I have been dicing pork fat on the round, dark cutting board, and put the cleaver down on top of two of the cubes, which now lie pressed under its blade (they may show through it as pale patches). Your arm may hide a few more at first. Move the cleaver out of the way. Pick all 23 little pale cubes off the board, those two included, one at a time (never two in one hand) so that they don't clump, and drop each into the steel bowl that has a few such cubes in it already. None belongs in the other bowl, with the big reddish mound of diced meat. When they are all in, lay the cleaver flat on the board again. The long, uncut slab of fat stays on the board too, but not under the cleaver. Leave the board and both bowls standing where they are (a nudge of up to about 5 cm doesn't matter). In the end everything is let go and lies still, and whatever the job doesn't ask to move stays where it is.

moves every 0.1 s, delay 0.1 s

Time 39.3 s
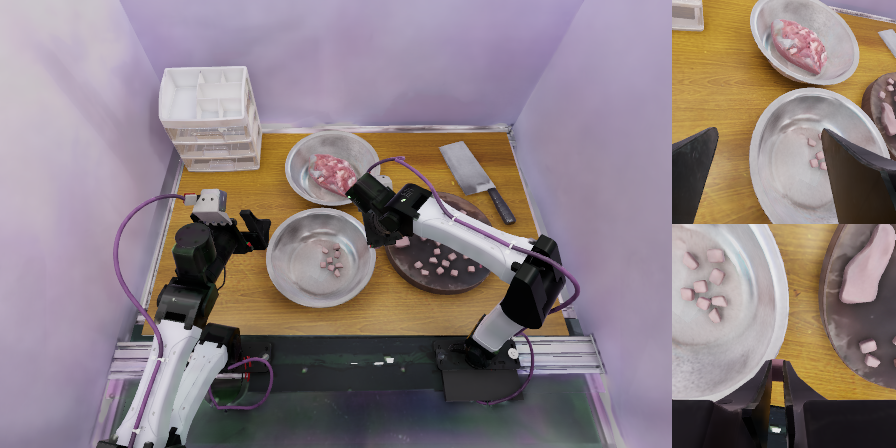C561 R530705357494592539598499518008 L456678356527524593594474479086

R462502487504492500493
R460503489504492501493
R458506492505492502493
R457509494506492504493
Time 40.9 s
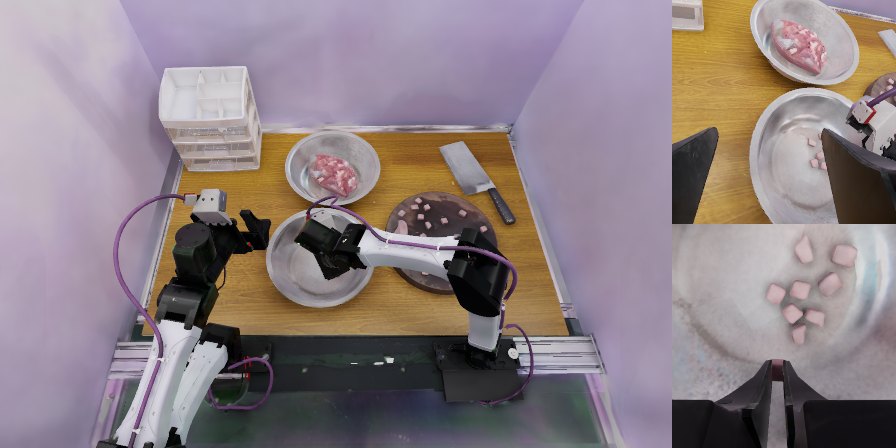C561 R503727348482591538589498546008 L456678356527524593594474479086

R494509495501495501493
R494509495501495501493
R494506495501496501493
R495503495501496501493
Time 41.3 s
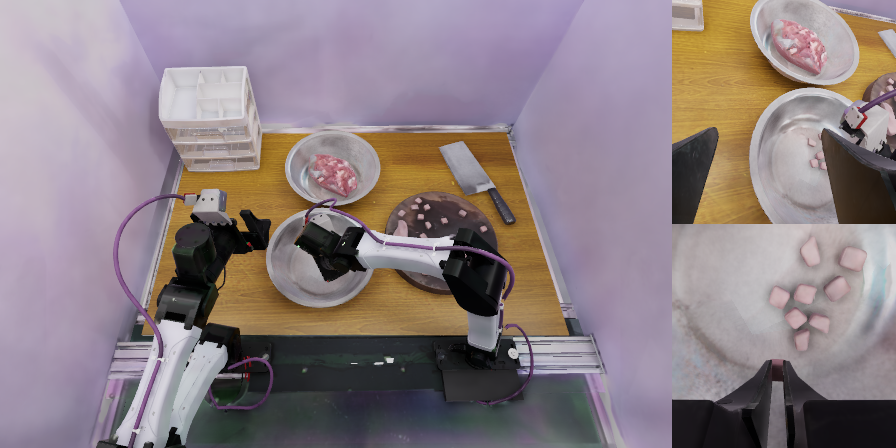C561 R502730348481591538588498548008 L456678356527524593594474479086

R495501495501497501493
R496500495501497500493
R496500495
R496500494
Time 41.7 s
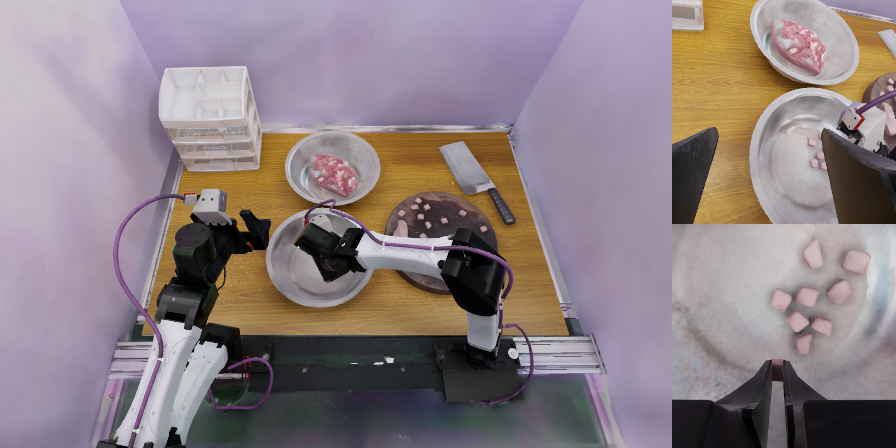C561 R502730348481590538587498549008 L456678356527524593594474479086

R497500495
R498500498
hold
hold
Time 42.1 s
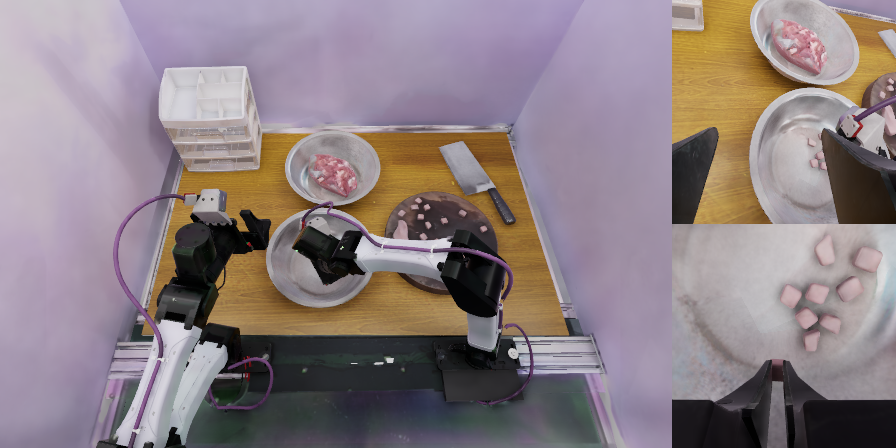C561 R501730347480590538586498551008 L456678356527524593594474479086

hold
R501500501500501500530
R501500501500501500530
R501500501500501500526
hold
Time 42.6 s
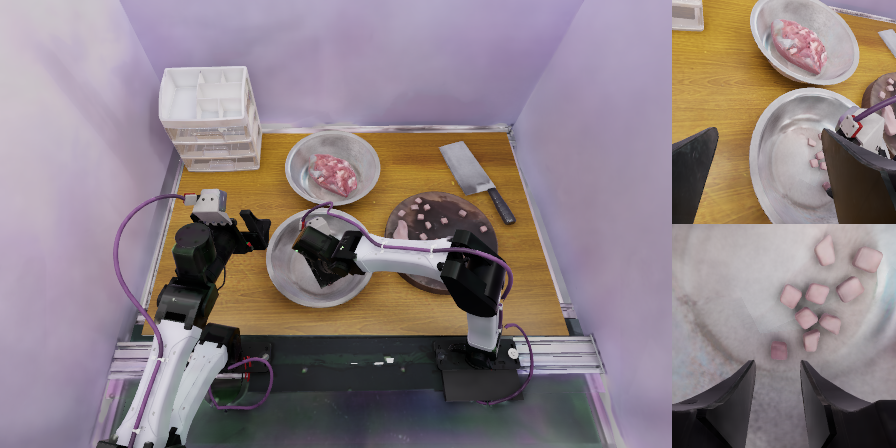C561 R501730347480590538586498551036 L456678356527524593594474479086

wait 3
R506488501
R512477502
R524466504499501500500
R534455505
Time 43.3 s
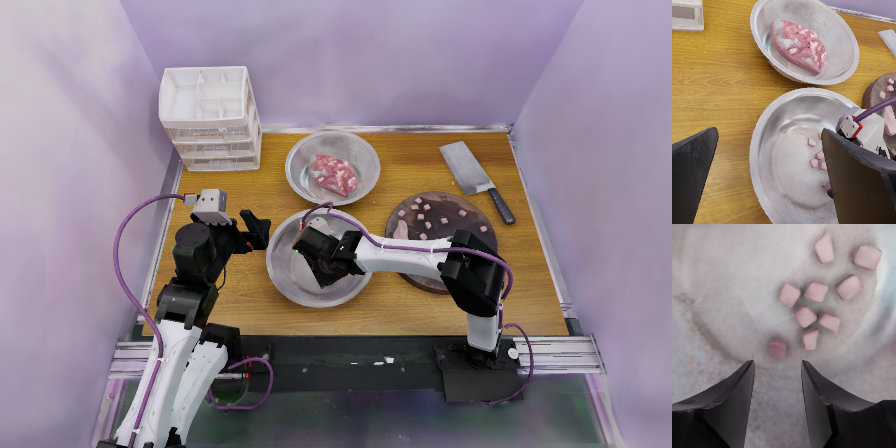C561 R502730346481591538586497551037 L456678356527524593594474479086

R542452508
R546458506499500501500
R549472502497499498500
R550482500496498497500
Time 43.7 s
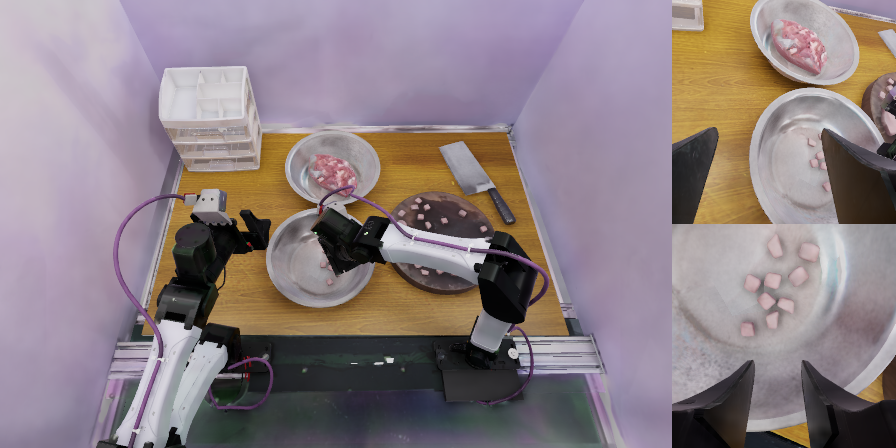C561 R510718350479589540588499548037 L456678356527524593594474479086

R551488500496498497500
R551489500496498498500
R549490501497498499500
R548492501498497500500
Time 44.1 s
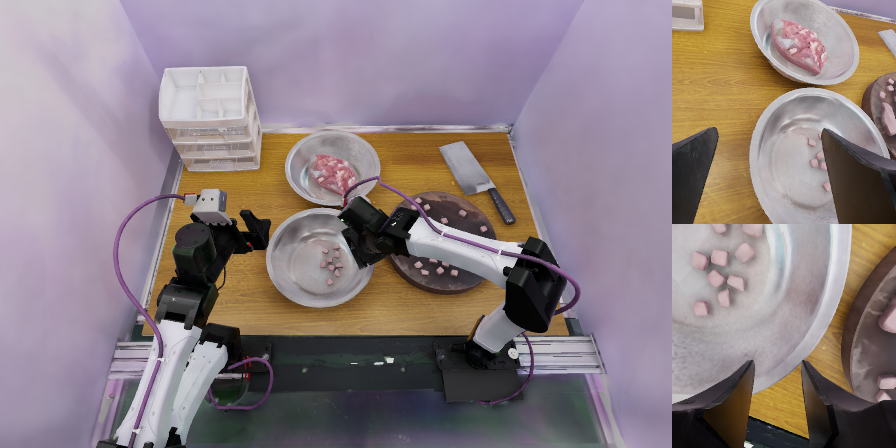C561 R527715353483591538589498546037 L456678356527524593594474479086

R547497500497497499500
R546499500497496500500
R544502501498496500500
R544506501498496500500
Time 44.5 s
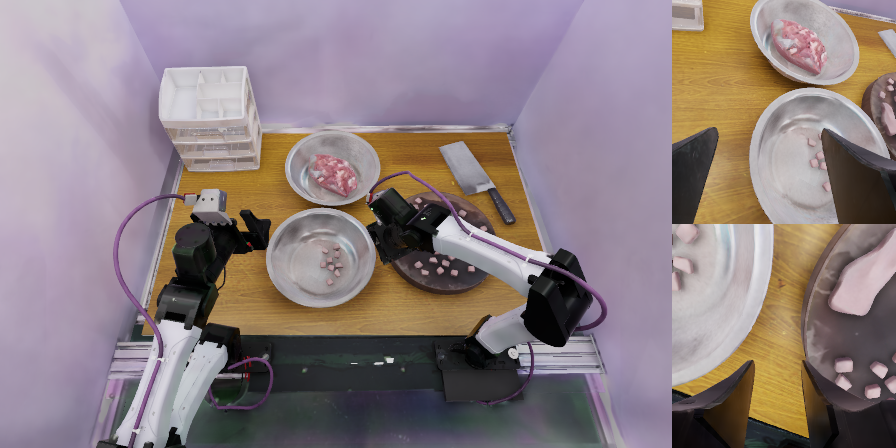C561 R542715355484592537590497544037 L456678356527524593594474479086

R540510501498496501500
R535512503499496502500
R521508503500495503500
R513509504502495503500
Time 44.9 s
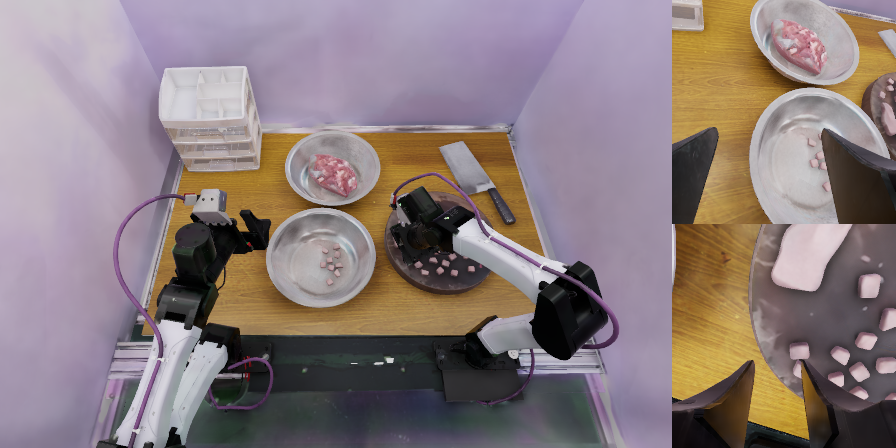C561 R555719355488593534590496543037 L456678356527524593594474479086

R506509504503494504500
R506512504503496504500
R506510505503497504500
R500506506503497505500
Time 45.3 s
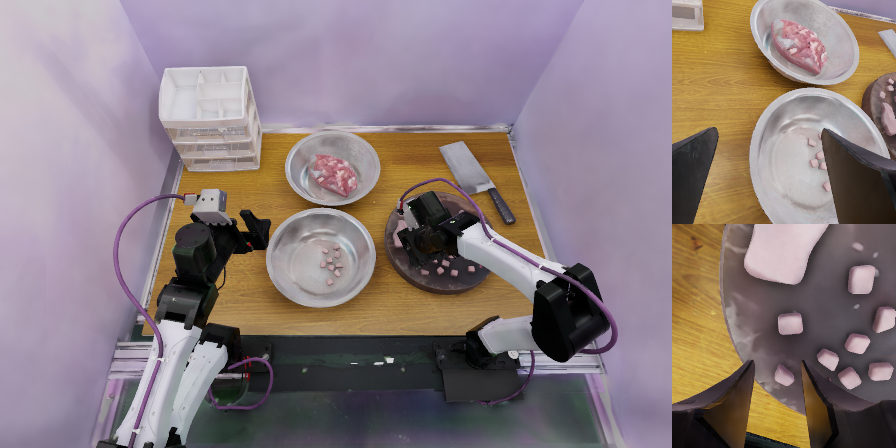C561 R561726355488594532589496545037 L456678356527524593594474479086

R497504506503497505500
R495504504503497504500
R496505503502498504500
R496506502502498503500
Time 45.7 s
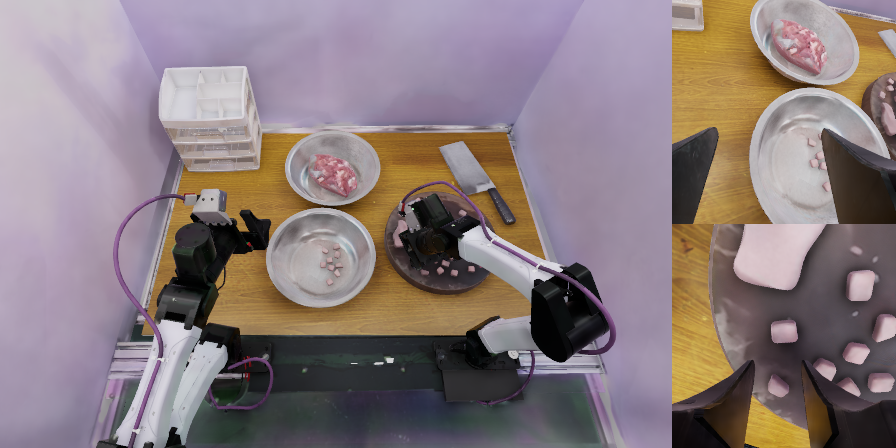C561 R562729356486593534589497545037 L456678356527524593594474479086

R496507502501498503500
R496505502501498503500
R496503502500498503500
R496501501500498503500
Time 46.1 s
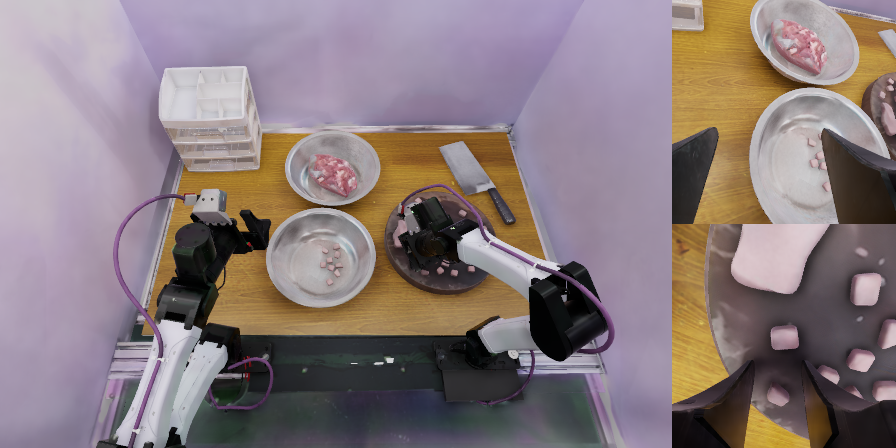C561 R561731356486593534589497546037 L456678356527524593594474479086

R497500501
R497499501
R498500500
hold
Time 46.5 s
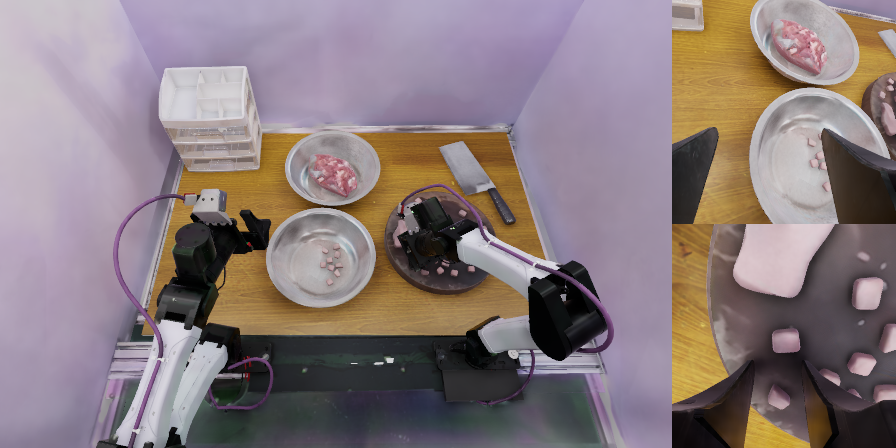C561 R561731357484592535589498546037 L456678356527524593594474479086

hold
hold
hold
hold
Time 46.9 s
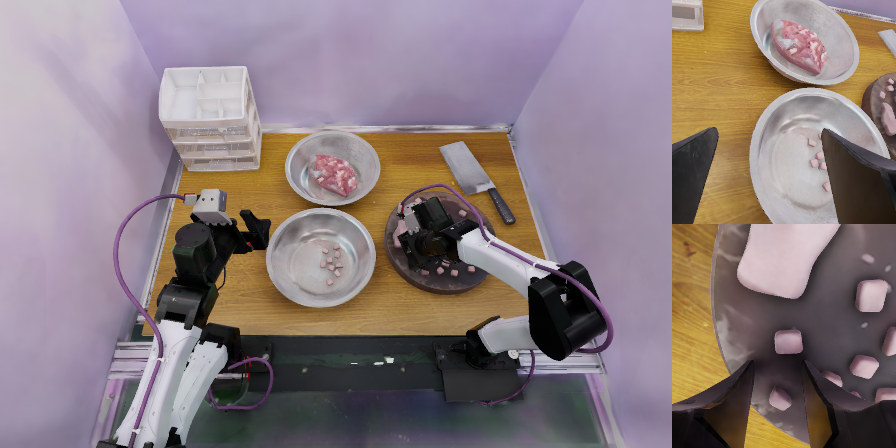C561 R560731357483592534588499547037 L456678356527524593594474479086

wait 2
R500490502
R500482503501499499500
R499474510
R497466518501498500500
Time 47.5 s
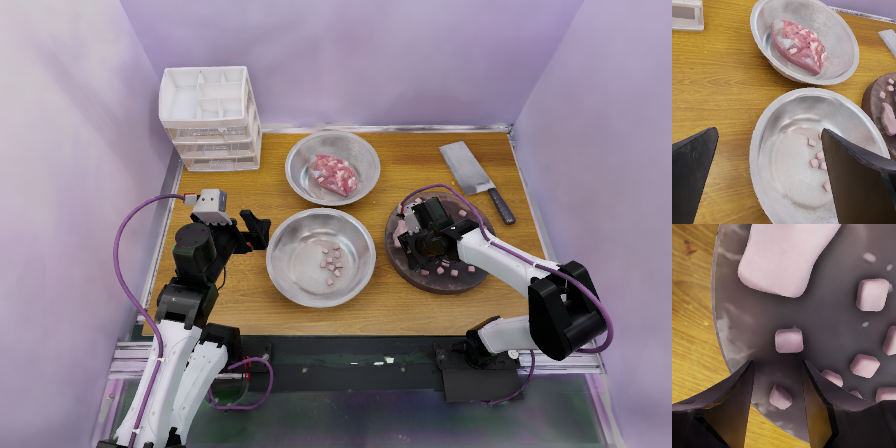C561 R561730356483593533588499548037 L456678356527524593594474479086

R496476523
R497492520
R499506511498498499500
R498508507
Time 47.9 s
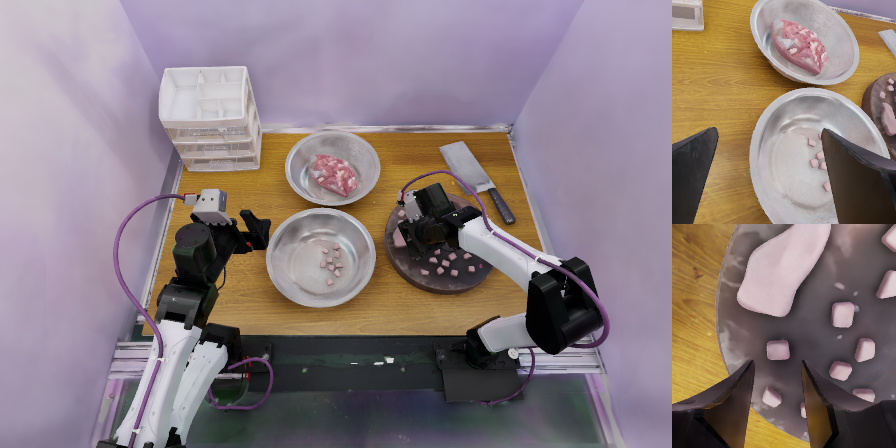C561 R560726362482592534588499548037 L456678356527524593594474479086

R496504508
R496503508
R497506505
R499510502
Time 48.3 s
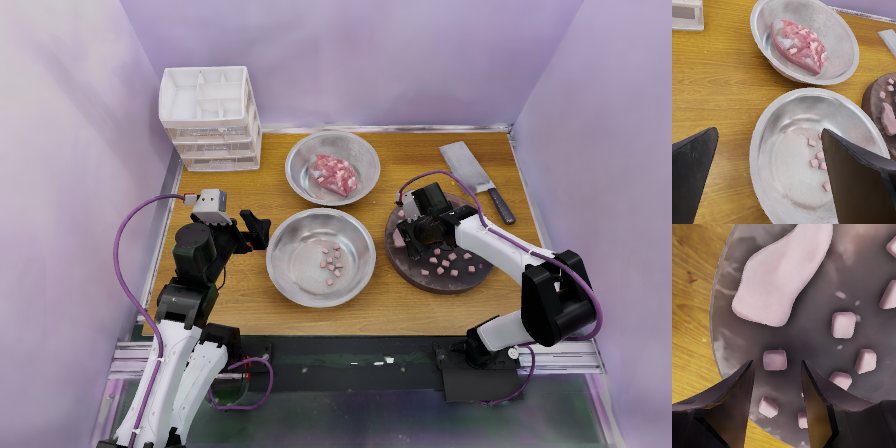C561 R560728364482592534587499549037 L456678356527524593594474479086

R499511501
R499509501
R498505502
R498502502
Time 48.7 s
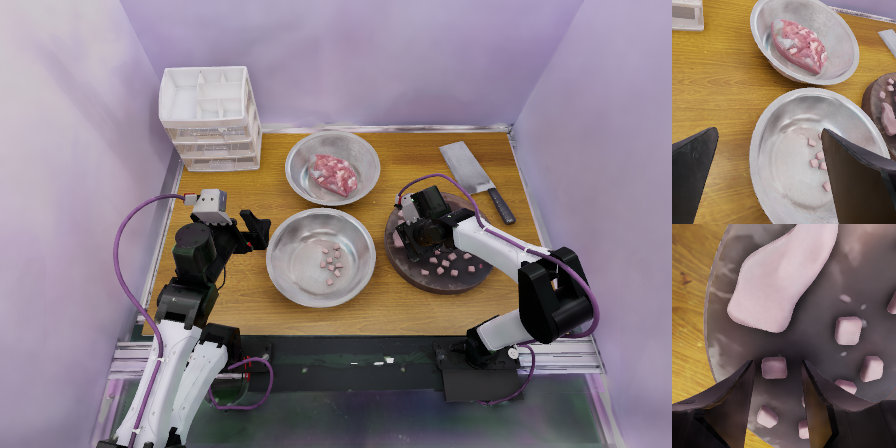C561 R560730363482592534587499549037 L456678356527524593594474479086

R499501502
hold
hold
hold
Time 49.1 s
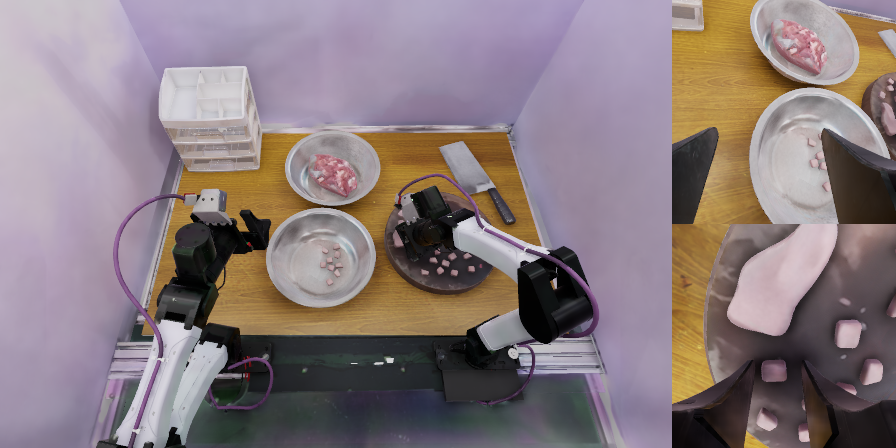C561 R559731364482592535587499549037 L456678356527524593594474479086

hold
hold
hold
hold
R500499500500500500463
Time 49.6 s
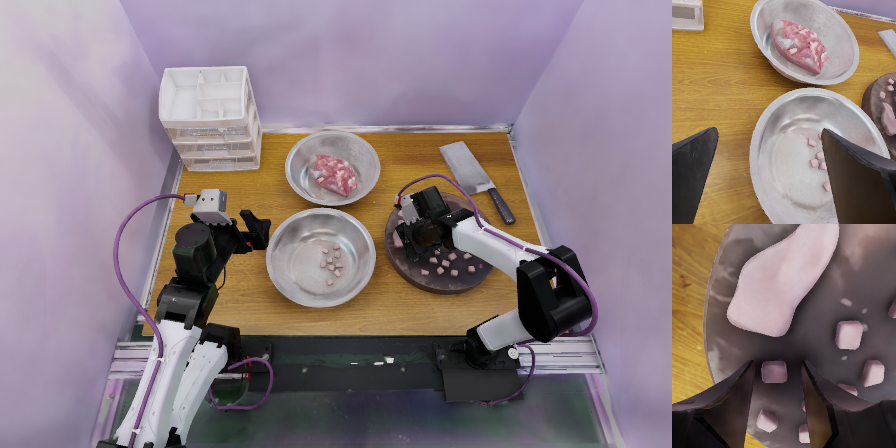C561 R559731364482592534587499549037 L456678356527524593594474479086

R500499500500500500463
R500499500500500500476
R500499500500500500489
R500499500500500500489
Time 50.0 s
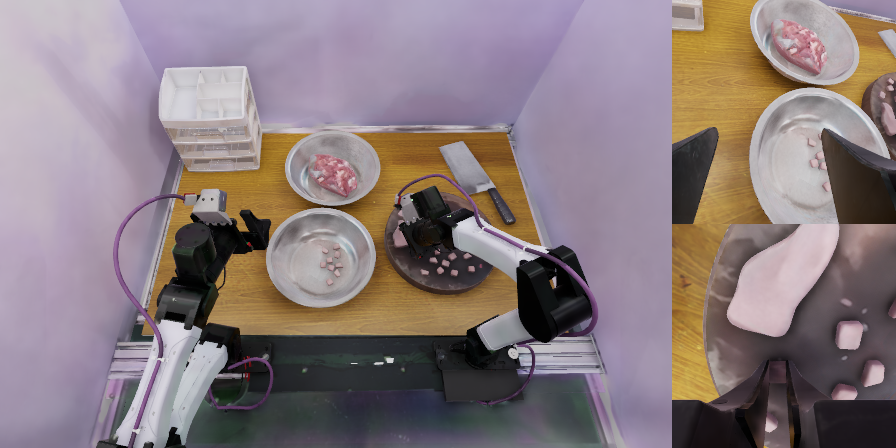C561 R559731364482592534587499549012 L456678356527524593594474479086

R500499500500500500489
R498491500
R496482500
R487468498
R477456497
R467454495502500501490
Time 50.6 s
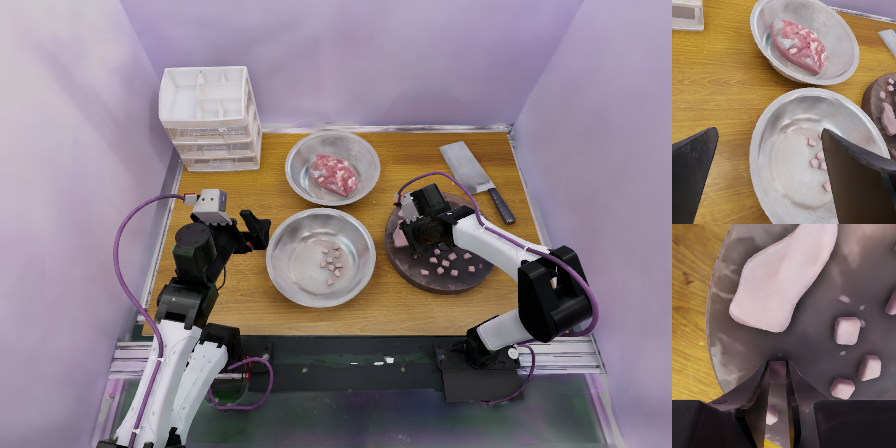C561 R558728364482593533587499550012 L456678356527524593594474479086

R463460490
R463470487501503499490
R463477488501505499490
R461484490501506498490
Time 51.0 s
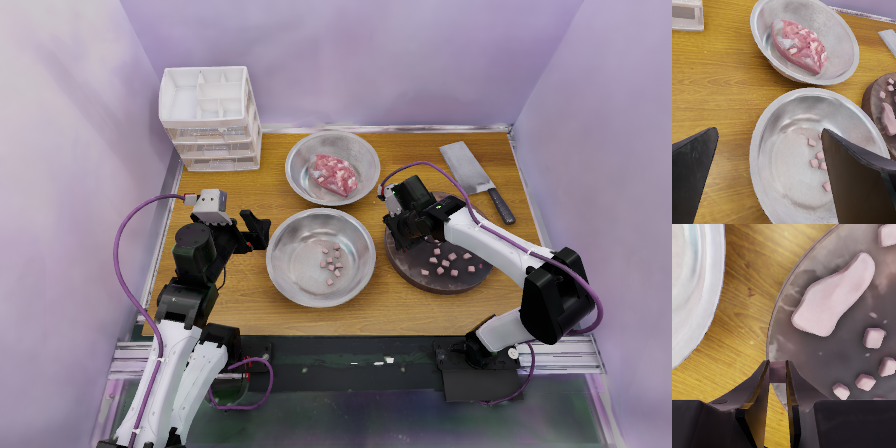C561 R545717362478591534584501554012 L456678356527524593594474479086

R461490491500506498490
R460493492501506498490
R459494493502506499490
R458496493502506499490
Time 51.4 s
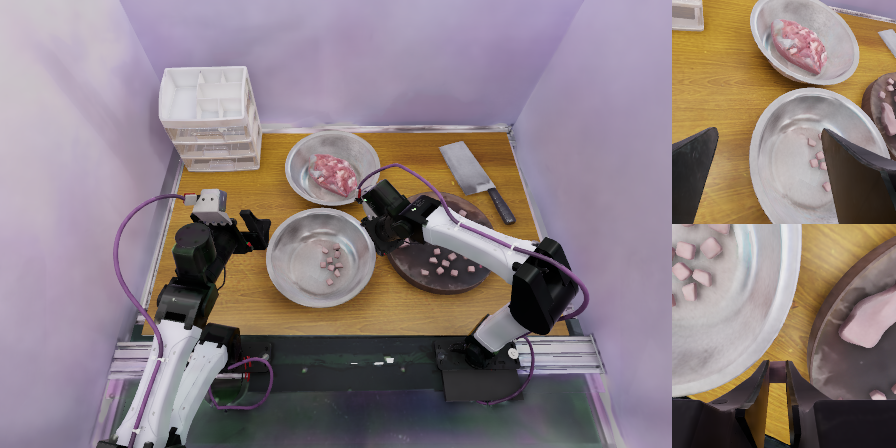C561 R532716358478592533584500554012 L456678356527524593594474479086

R458498494503506500490
R458501495503506500490
R458503495503506500490
R457505496504506501490
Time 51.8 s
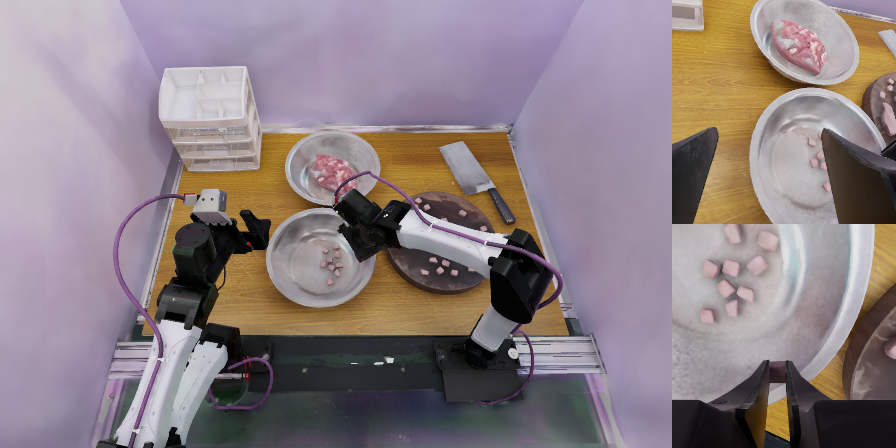C561 R519718355479592533584500554012 L456678356527524593594474479086

R456507497505506501490
R469503500505506502490
R470503502505505503490
R473502503505505503490
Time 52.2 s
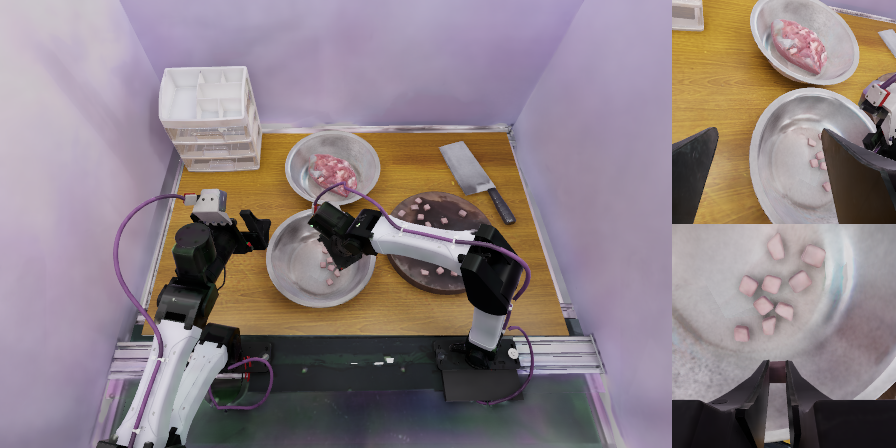C561 R510723352481593532584498553012 L456678356527524593594474479086

R471503504506505503490
R475501502506504503490
R479501502505503503490
R482499504505503503490
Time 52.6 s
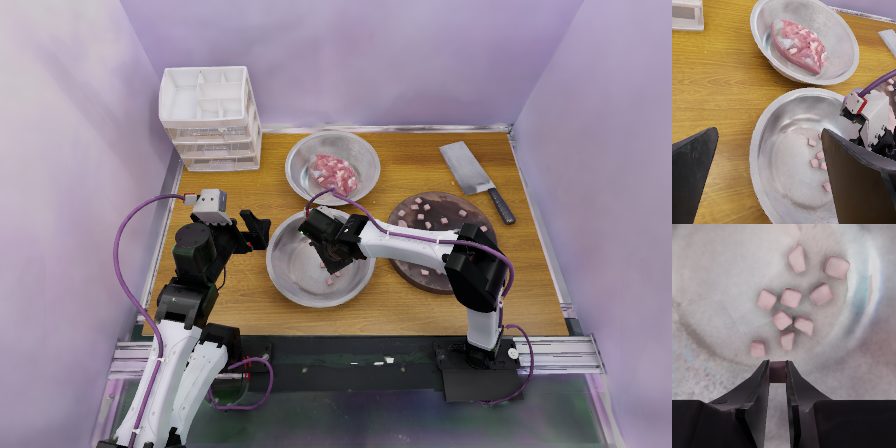C561 R504727351482593533585498552012 L456678356527524593594474479086

R483500505505503503490
R483501504505503503490
R484500503505503502490
R484499503505503503490
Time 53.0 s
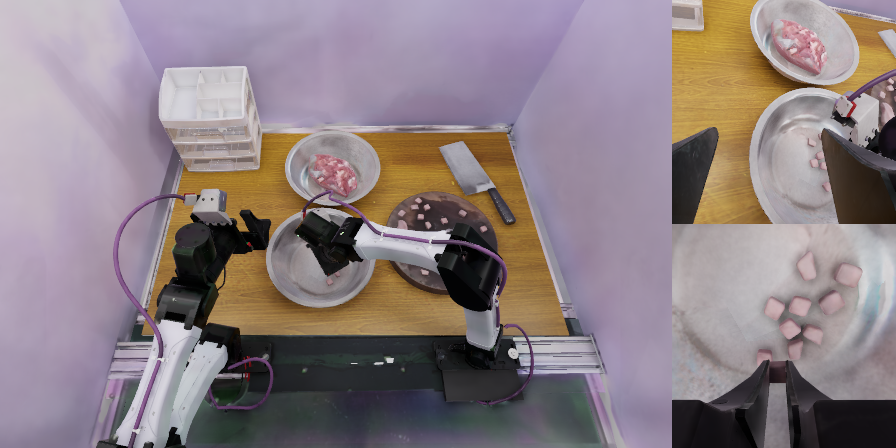C561 R502730351481592533586499552012 L456678356527524593594474479086

R484499503505503502490
R484499503505503503490
R486496503505503502490
R488494504505503503490
